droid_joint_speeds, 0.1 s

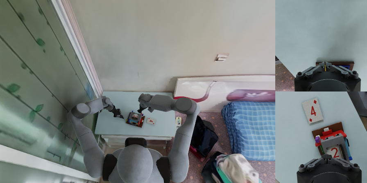R joints 51 75 -103 89 -65 43 -1, 511 1 141, 10 20 -98, -85 53 2, 0. L joints -36 -56 116 -67 121 20 -51, 494 163 41, -14 -52 -84, 97 -26 -1, 4. Camera -103 -24 1396, 56 3 -83, 3 -100 -2

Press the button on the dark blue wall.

[-0.14, 0.18, -0.07, -0.30, -0.81, -0.28, 0.70, 1.00, 0.02, -0.04, 0.00, -0.07, 0.01, -0.05, 0.09, 0.97]
